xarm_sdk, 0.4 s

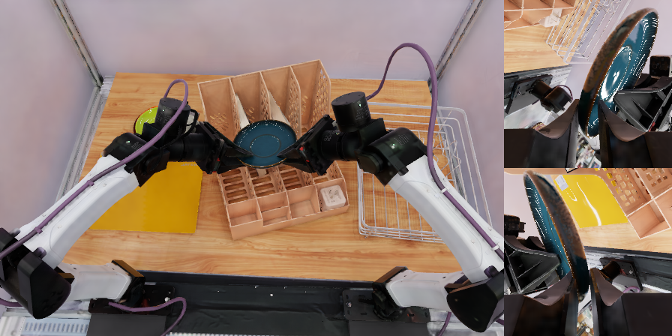R 242 -57 303, 47 61 -64, -41 -50 -76, 11. L 244 34 289, 39 -73 -56, 46 -36 81, 14. Camera -189 -7 953, 52 3 -85, 3 -100 -2
right.set_servo_cartesian([241.5, -56.8, 303.1, -130.1, 0.7, -38.3])
right.set_gripper_position(113)
left.set_servo_cartesian([243.8, 34.4, 289.1, 124.6, 11.3, 35.9])
left.set_gripper_position(140)

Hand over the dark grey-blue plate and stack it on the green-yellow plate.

right.set_servo_cartesian([241.6, -56.9, 303.0, -130.1, 0.7, -38.3])
right.set_gripper_position(421)
left.set_servo_cartesian([243.9, 34.3, 289.0, 124.6, 11.4, 35.9])
left.set_gripper_position(0)
